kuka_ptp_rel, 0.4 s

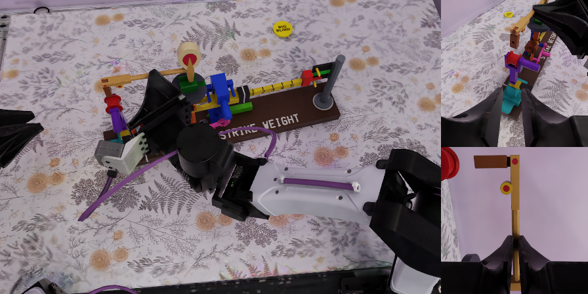R joints 62 105 63 43 26 -88, 339 107 255, 81 58 2, 0 -4 100, 8. L joints 34 72 66 -72 85 77, 266 291 277, 59 -80 -8, -81 -59 2, 20. Camera -47 19 813, 42 -2 -91, -7 -100 -1

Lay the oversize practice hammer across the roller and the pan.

R: PTP_REL {A1 0.33, A2 0.23, A3 -0.43, A4 0.56, A5 0.19, A6 -0.06}
R: GRIP(0.0)
L: PTP_REL {A1 0.01, A2 0.07, A3 0.08, A4 -0.27, A5 0.02, A6 0.30}
L: GRIP(19.9)
